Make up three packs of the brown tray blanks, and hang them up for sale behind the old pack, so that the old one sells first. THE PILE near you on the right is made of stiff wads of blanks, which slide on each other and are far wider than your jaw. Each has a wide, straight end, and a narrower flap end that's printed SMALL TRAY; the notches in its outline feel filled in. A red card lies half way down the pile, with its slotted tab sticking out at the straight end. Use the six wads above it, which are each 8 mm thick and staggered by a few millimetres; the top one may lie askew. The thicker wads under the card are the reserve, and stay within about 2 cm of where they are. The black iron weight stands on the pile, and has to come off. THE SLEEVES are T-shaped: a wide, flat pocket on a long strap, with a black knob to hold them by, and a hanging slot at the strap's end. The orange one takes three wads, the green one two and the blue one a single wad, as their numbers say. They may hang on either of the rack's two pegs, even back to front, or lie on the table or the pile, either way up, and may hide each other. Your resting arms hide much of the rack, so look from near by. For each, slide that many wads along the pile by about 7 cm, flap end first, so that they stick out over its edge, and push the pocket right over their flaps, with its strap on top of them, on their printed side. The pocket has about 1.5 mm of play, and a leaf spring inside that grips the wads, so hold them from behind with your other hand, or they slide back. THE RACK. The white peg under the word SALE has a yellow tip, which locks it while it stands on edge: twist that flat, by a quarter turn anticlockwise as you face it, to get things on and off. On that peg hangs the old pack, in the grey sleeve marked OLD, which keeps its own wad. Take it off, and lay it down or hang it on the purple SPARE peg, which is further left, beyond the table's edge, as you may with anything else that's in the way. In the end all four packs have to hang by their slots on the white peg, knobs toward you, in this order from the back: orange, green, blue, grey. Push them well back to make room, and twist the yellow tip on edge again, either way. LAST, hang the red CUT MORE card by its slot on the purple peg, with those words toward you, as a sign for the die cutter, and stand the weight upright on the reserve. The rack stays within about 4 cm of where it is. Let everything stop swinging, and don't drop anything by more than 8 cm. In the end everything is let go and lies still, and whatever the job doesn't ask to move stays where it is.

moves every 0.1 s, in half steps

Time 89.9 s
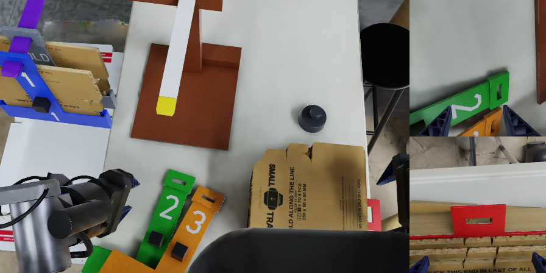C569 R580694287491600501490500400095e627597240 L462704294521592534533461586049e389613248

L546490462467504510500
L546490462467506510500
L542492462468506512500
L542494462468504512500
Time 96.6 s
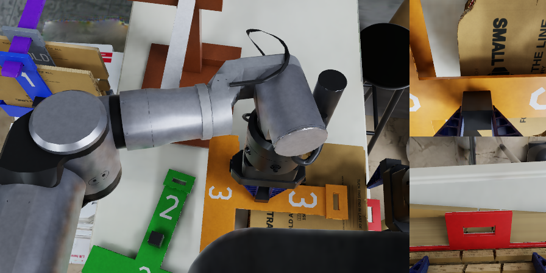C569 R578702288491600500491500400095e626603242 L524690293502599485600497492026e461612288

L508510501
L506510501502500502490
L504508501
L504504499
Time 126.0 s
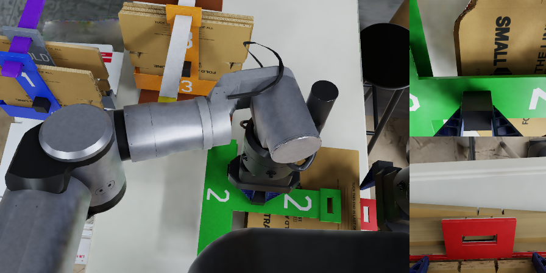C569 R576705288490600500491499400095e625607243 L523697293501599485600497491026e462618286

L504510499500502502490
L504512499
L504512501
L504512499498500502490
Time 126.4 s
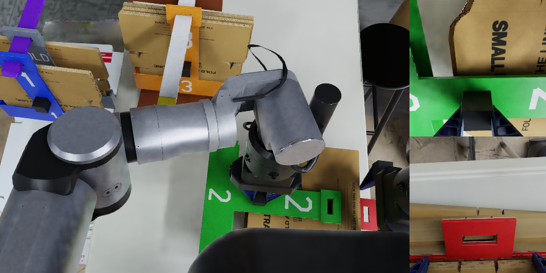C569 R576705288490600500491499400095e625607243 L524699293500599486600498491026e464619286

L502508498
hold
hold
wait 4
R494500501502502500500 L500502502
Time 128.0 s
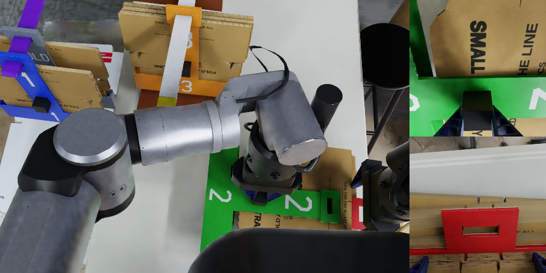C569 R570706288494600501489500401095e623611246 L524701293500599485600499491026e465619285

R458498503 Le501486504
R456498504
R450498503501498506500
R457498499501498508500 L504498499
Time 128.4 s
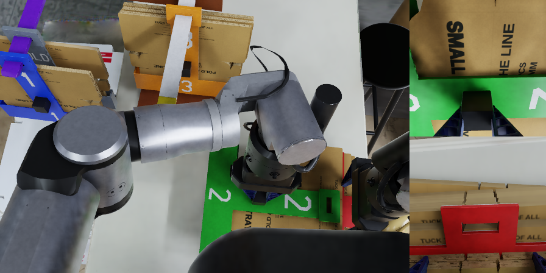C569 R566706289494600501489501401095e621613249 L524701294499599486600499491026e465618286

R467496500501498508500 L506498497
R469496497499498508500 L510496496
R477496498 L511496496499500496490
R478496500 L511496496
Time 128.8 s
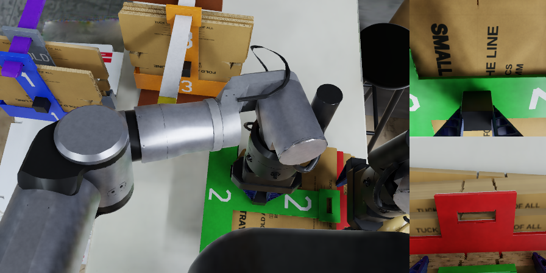C569 R563705289492600501489500401095e621614249 L524700293499599486600499491026e465618286

R478496500 L513494496
R478494500 L515494495
R476494500501498506500 L517494495
R474494501501498508500 L517492495499500494490e503486504
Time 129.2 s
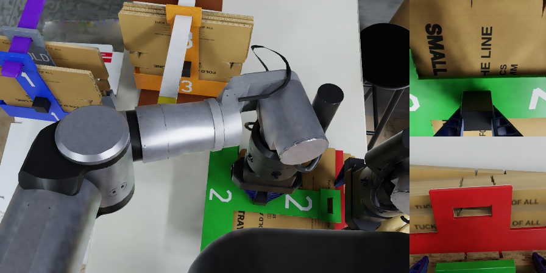C569 R562705289492600501489500401095e621614250 L524700293499599485600499492026e465618286

R472492501501498508500 L519492495499500494490e501484504
R470492501501498508500 L522492496501502494490
R468492502501498508500 L523492494501502494490
R464492502501498508500 L523492494501502492490
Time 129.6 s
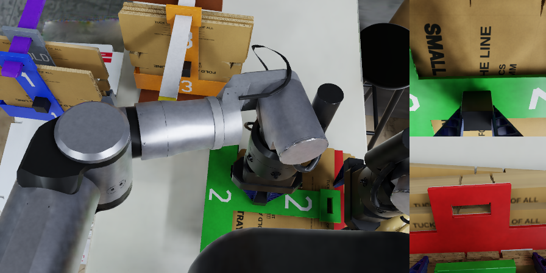C569 R562705289492600501489500401095e620615250 L524700293499599486600500492026e465616286

R460490503501498508500 L525492494499502492490
R456490504503498508500 L527492493499500492490
R456492504503496508500 L527492491499500492490
R452492502502496510500 L527492491499500492490
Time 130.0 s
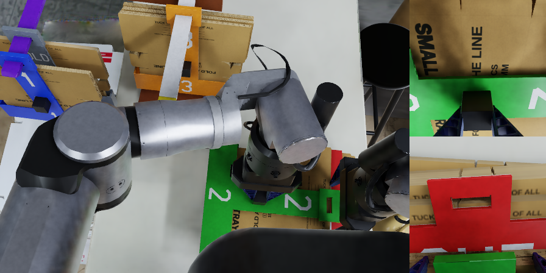C569 R559705289492600501489500401095e619616251 L524700293499599485600499492026e465616286

R454492502502498510500 L527492491499502492490
R458492503501498508500 L527492491501502492490
R458492503501496508500 L527492491501502492490
R454492504502496510500 L527492491499502492490e507486503
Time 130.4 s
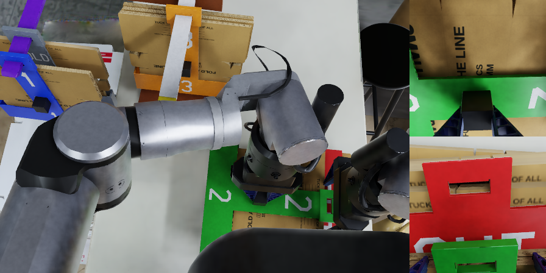C569 R557705289491600501489500401095e618617252 L524700293499599486600499492026e465616286

R456492504501498508500 L527492493499500492490e507484503
R454490502502498510500 L528492495501500492490
R452490502502498510500 L529492493498502490490
R454490504502498510500e491518506 L529492491498502490490
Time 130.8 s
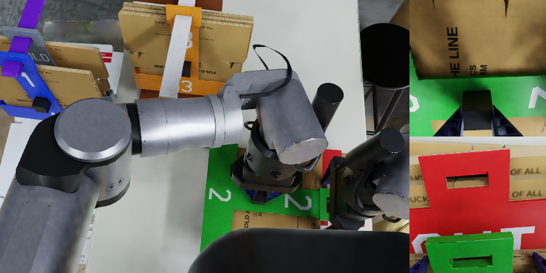C569 R555705289492600501488500401095e617618253 L524700294499599486600499492026e465614287

R452490504502496510500e489518506 L529492491499500492490
R458492501502496510500 L529492493501500492490
R458490501502496510500 L529492493501500492490
R458490501502496510500 L529490491499502492490
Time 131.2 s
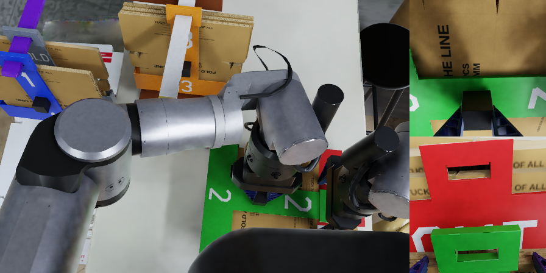C569 R554705290492600501488500401095e616620254 L524700293499599486600500492026e465614287

R460490501502498510500 L529490493498502490490
R461490499502498510500 L531490493500500490490
R461490499502496510500 L531492493500500490490
R462492501502496510500 L531492493498502490490
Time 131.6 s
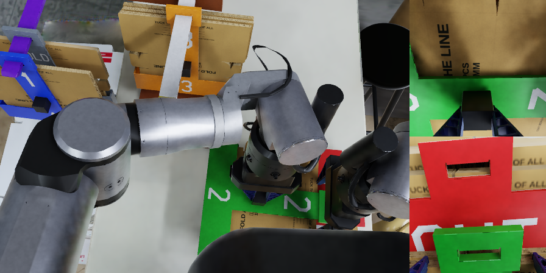C569 R554705290492600501488500401095e616620254 L523700293499599486600500492026e465614287

R464492500502496510500 L531492493498502490490
R464490500502496510500 L533492492498500490490
R464490500502496510500 L533492492500500490490
R464490500502496510500 L533492492500500490490
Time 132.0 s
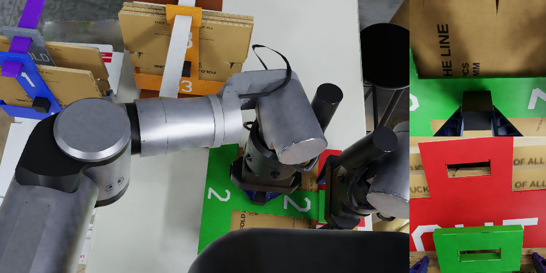C569 R553705290492600501488500401095e616620254 L523700293499599486600500492026e465614287

R464490500502496510500 L533492492498502490490
R464490500502496510500 L533492492498502490490
R464490500502496510500 L533492492500500490490
R464490500502496510500 L533490492500500490490
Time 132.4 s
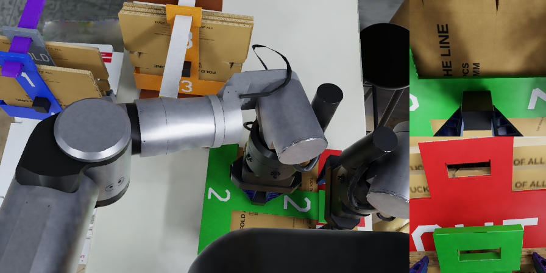C569 R554705290492600501488500401095e616620254 L523700293499599486600500492026e465614287

R464490500502496510500 L533490492500502490490
R464490500502496510500 L533492492498502490490
R463490498502496510500 L533492492498502490490
R464490500502496510500 L533490492500500490490
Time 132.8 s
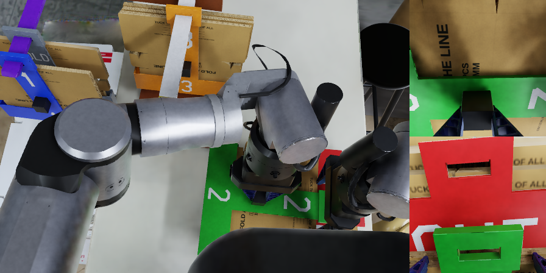C569 R553705290492600501488500401095e616620254 L523700293499599485600500492026e465614287

R464490500502496510500 L533490492500500490490
R464490500502496510500 L533490492500502490490
R464490500502496510500 L533492492500502490490
R464490500502496510500 L533492492500502490490
R493492497501498506500 L516488497498500490490
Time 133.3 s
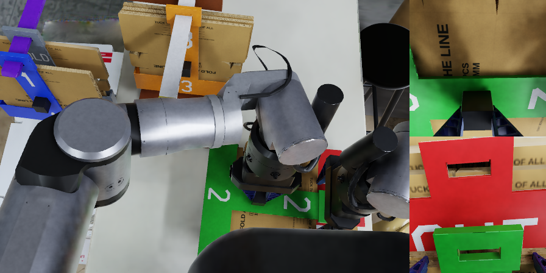C569 R553705290492600501488500401095e616620254 L523700293499599486600500492026e465614287

R522494496500498502500 L501484504498498490490
R548488494 L492470503499498492490
R566482493500500498500 L482460501499498496490
R540486497 L491470497
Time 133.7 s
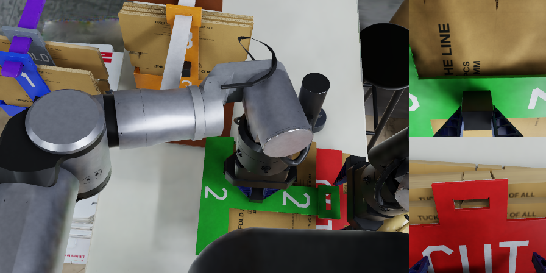C569 R563702289491600501489500401095e621613249 L522695294504599485600495494026e457612288

R538486497 L481482487505492485490
R552478495 L465488474512484474490
R542486499 L471492475507492483490
R512496500 L478494467505492483490
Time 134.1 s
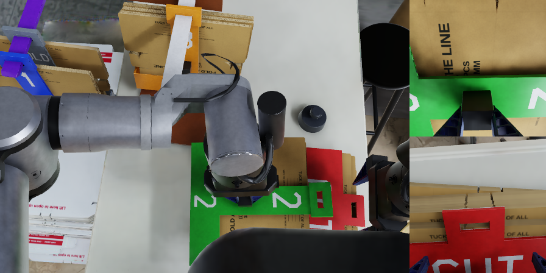C569 R570699288491600501489500401095e624607245 L516693291518598492598482503026e440612288

L471494475512482474490
L457496473511480472490
L464494468511482470490
L464492478511480470490e394520437
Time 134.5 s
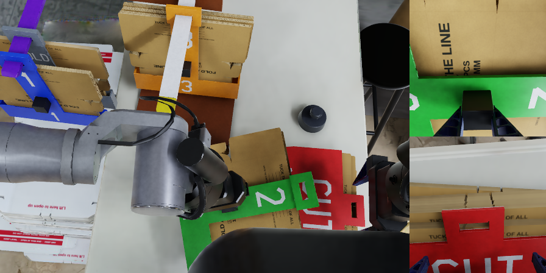C569 R570699288491600501489500401095e625607245 L508692288538592507591462515026e418613279

L464492480511480470490e400522428
L465492488511478472490
L466492490511478472490
L467492498511478472490
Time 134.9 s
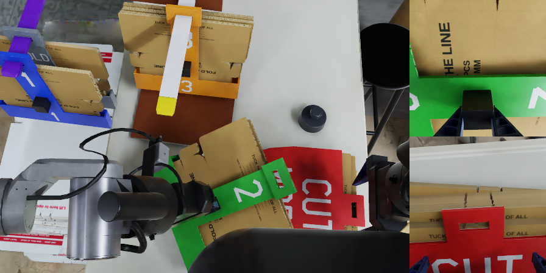C569 R570699288491600501489500401095e625607245 L500691288551583522580445524026e401616265

L467492500511476472490
L468492504512476474490
L468492504512476474490
L469492509514476473490
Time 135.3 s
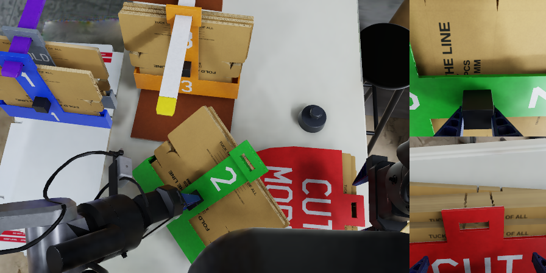C569 R570699288491600501489500401095e625607245 L492690290560569540563428531026e389617247

L469494509514476473490
L470496511514474475490
L470496513514474477490
L474494517516474477490
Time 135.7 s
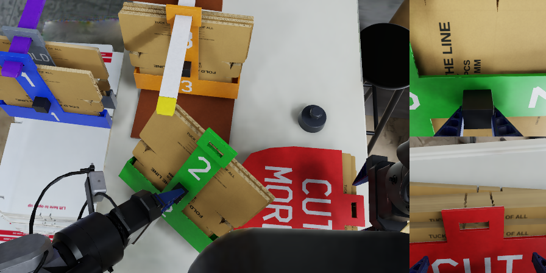C569 R570699288491600501489500401095e625607245 L485689294561551561541414530026e389627222

L475496521516474477490
L479498520516474477490
L482498523519472478490e587574381
L488498526521472478490e607574394
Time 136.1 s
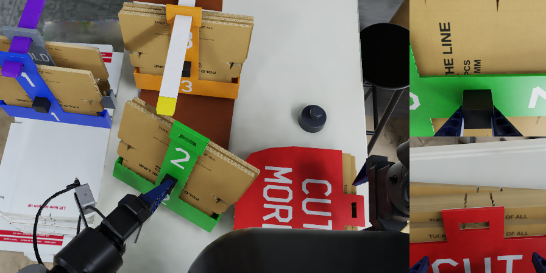C569 R570699288491600501489500401095e625607245 L480690299553532578522405524026e403641198

L491498530523474478490
L496498533523474480490
L500498535523474480490
L504496534523478480490
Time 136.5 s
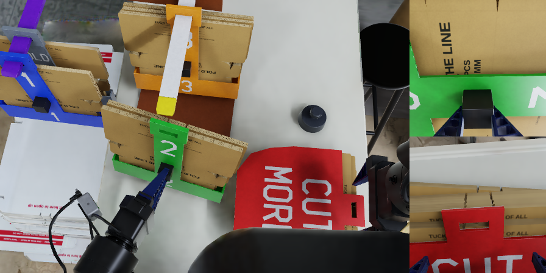C569 R570699288491600501489500401095e625607245 L478691306540512591506401511026e428653186

L505496530520484484490
L506494525516488487490
L507486519513492492490
L509486517507498495490
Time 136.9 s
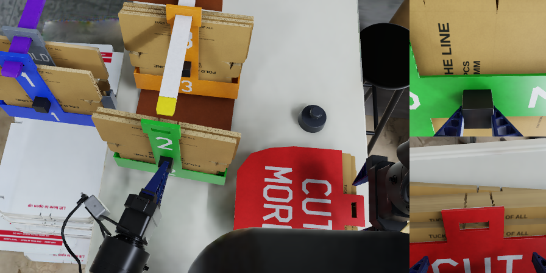C569 R570699288491600501489500401095e625607245 L478692310532503595499400504026e441657187

L509484517506500497490
L509482519506502497490
L509484519506502497490
L509484517
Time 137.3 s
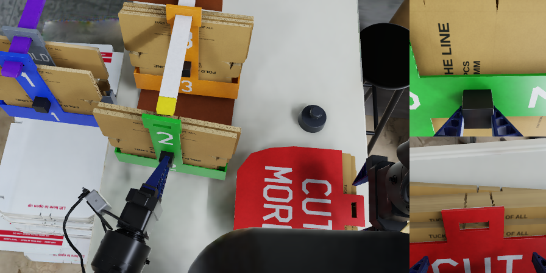C569 R570699288491600501489500401095e625607245 L478692312532503595499400503026e442659189

L509482515
L510482510
L509484507
L509484505e491502506
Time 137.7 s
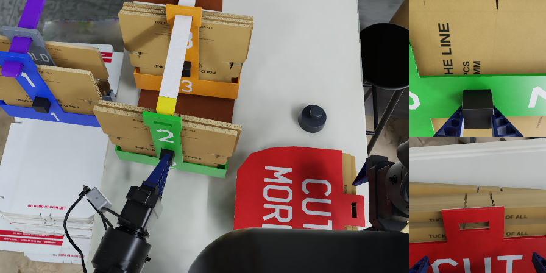C569 R570699288491600501489500401095e625607245 L479692313532503595499400503026e442659190

L509482505e491502506
L513484504
L511482504
L507484503
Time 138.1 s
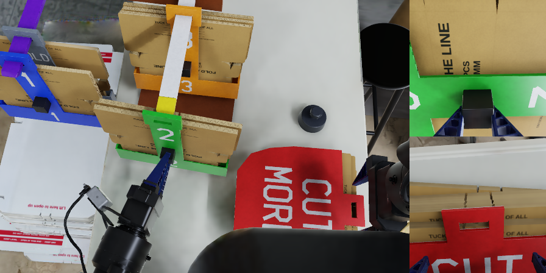C569 R570699288491600501489500401095e625607245 L479691314532501595498400502026e441659190

L504490501
L502494502
hold
hold
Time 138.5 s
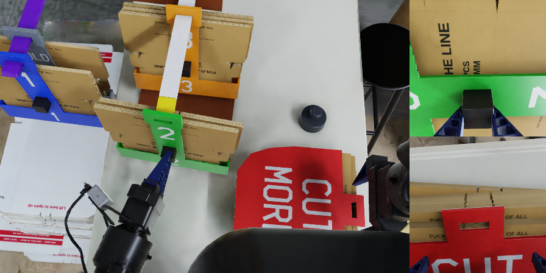C569 R570699288491600501489500401095e625607245 L479690314532500595498400501026e440659191

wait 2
L501500506
L502500512
L505504528
L503508538
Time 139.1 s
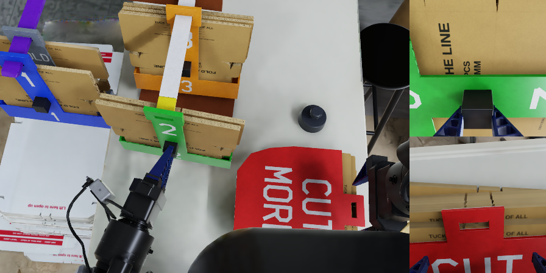C569 R570699288491600501489500401095e625607245 L481689317533499594498400500027e440661194

L504506558494496501490
L504506570494494501482
L505506566494496501480
L504508568494496499478e496516560
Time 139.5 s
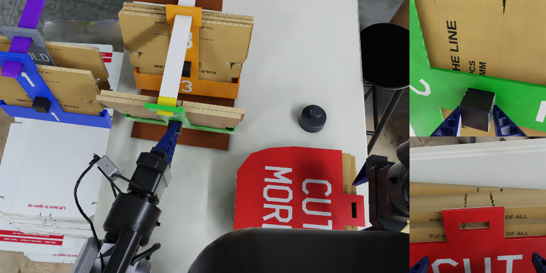C569 R570699288491600501489500401095e625607245 L482690329531503595499400503031e441664202

L506500568496496499479
L509502561496498501479
L503500538
L500500533
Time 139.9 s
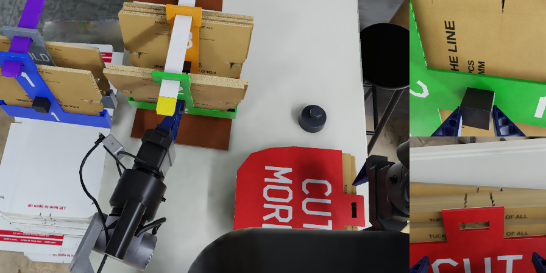C569 R570699288491600501489500401095e625607245 L484690340530505595499400505030e441666213

L502500534498498500490
L502500534
L501498528
L500500522498498498490
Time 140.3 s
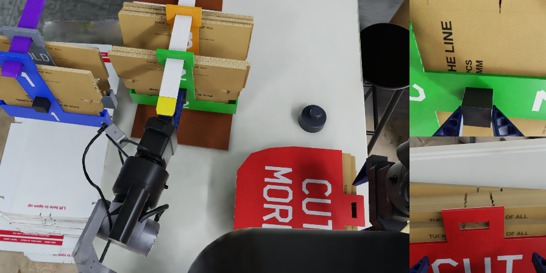C569 R570699288491600501489500401095e625607245 L484690346530506595500400506028e442667218

L499500518
L499500516
L499500516
L498502514
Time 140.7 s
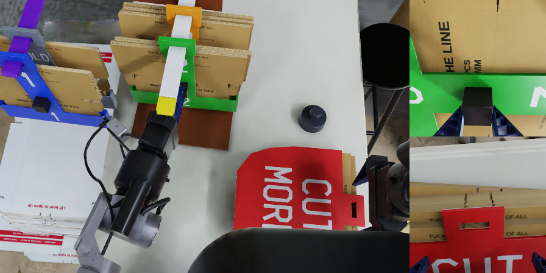C569 R570699288491600501489500401095e625607245 L485690349529506595499400507027e443667221

L498502514498498500490
L498502511
L497502507
L496504503
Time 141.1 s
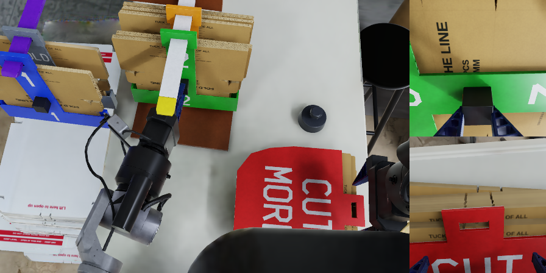C569 R570699288491600501489500401095e625607245 L485690350529506595499400507026e443667222

L496504503
L496504503
L496504501
L498504500
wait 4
R515516504500498490500 L498502500500498500525
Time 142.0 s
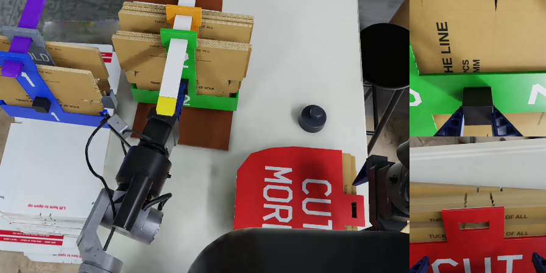C569 R571700289493600501490500401095e624608245 L485690351528506596499400507029e443667222

R528534507499496480500 L498502500500498500525
R517536505498498488500 L489502471498500500518
R505532503 L478502445
R502528500 L457508449498504500500
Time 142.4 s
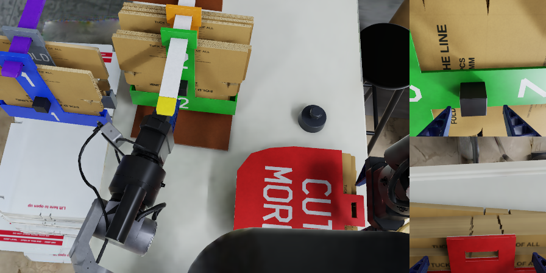C569 R574706290500600501491501400095e622612247 L481689345529506596499400507049e440666217

R497524496 L441506466500506502500
R498520498 L439506476
R500512498 L439506478500504502500
R500504500 L433506479500506502500
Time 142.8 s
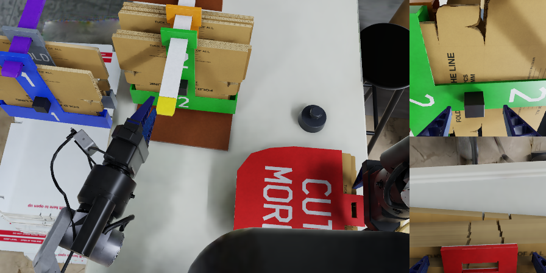C569 R574709289500600500491500400095e622614247 L469688340533505594500400505049e427663214

L432510481
L433512479500504502500
L429510478500506502500
L430512482
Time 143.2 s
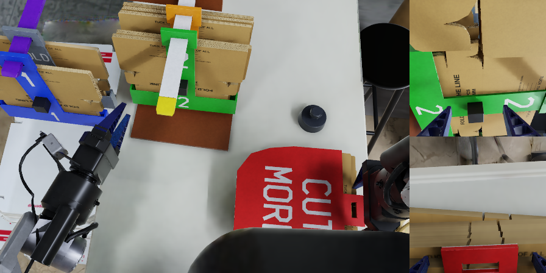C569 R574709289500600500491500400095e622614247 L455688337536504593501400504049e416657213

L432510483498502502500
L430510482498504500500e450466507
L428512484498504502500e453466510
L435514487498506502500
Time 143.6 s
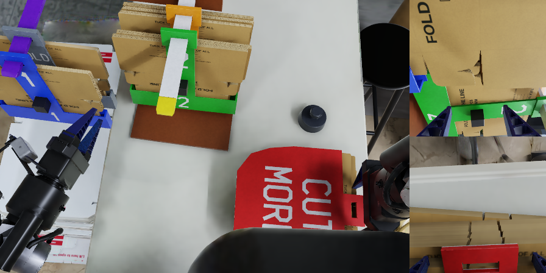C569 R574709289500600500491500400095e622614247 L441689334539503592501400503049e407651214

L431510490
L431510490498504502500
L432510492500504502500
L428508496500504500500
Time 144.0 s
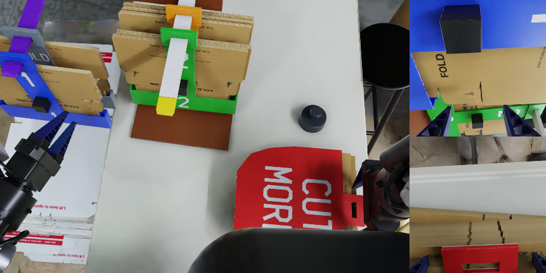C569 R574709289500600500491500400095e622614247 L428689332543502590500400502049e402646218

L430510496498504500500
L429510498498504500500
L433510501
L440510502496502503500
